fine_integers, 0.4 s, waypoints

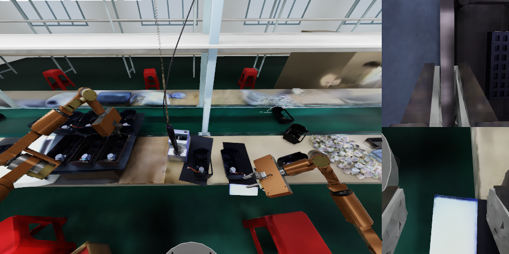R 453 -272 145, 4 67 -74, 100 1 6, 33. L 715 440 198, -4 -19 -98, -100 -1 4, 3. Base. Camera 208 -1 741, 73 1 -69, 0 -100 0
45292,-27199,14538,-17822,-18414,-7477,3346,71455,43981,19761,21159,-20860,1641,345,0,0,0

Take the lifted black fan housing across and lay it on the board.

45294,-27599,14338,-17934,-18405,-7388,3372,71438,43993,19692,21215,-20839,1603,0,-1,1,-5
